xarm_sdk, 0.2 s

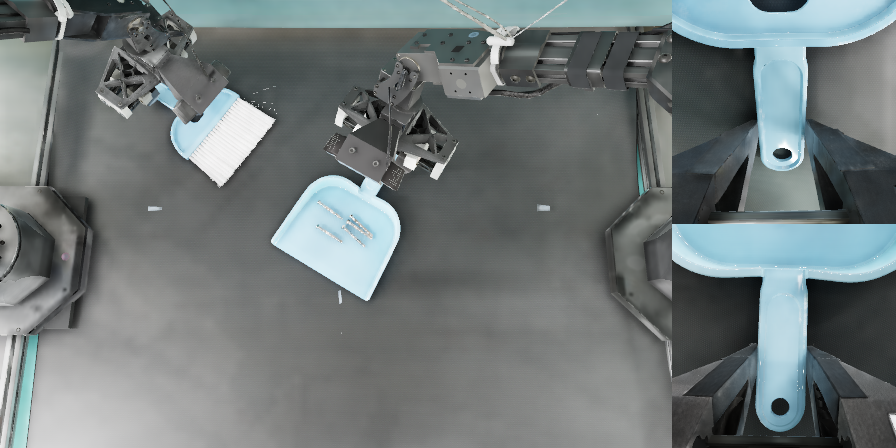R 133 -50 33, -24 14 -96, 51 86 0, 24. L 260 278 14, 6 12 -99, -83 56 2, 24. Camera -166 -7 806, 27 2 -96, 1 -100 -2
right.set_servo_cartesian([133.3, -50.1, 33.0, 179.9, -16.1, 149.4])
right.set_gripper_position(320)
left.set_servo_cartesian([260.1, 277.8, 13.9, 179.0, 7.9, -124.5])
left.set_gripper_position(326)

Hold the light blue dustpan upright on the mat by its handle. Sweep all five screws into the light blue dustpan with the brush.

right.set_servo_cartesian([133.2, -50.7, 32.7, 180.0, -16.1, 149.5])
right.set_gripper_position(0)
left.set_servo_cartesian([260.0, 276.7, 13.9, 179.0, 7.9, -124.6])
left.set_gripper_position(0)
